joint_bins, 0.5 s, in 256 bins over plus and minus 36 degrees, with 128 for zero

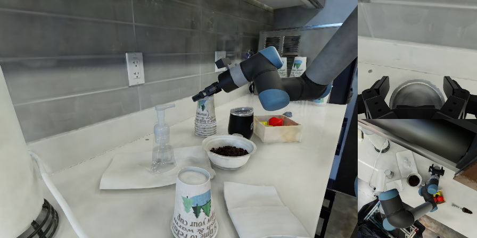R joints -207 -70 122 -191 -49 -31, 659 -1 151, 80 34 -50, 39 -92 0, 76. Camera 96 532 317, 76 -57 -32, -61 -79 -3

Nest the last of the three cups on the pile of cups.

108 40 141 217 142 109 227
